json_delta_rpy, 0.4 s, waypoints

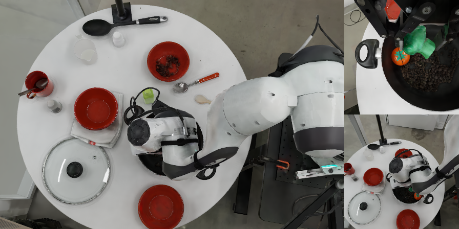R 507 89 155, -28 -8 -96, 88 -41 -23, 58. Camera 500 254 1437, 3 -21 -98, -98 -18 1

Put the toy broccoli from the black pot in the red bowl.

{"arm": {"position": {"x": 0.1, "y": 164.1, "z": -0.2}, "rotation": {"roll": 2.6, "pitch": -10.2, "yaw": -1.9}, "grip": 0.20}}
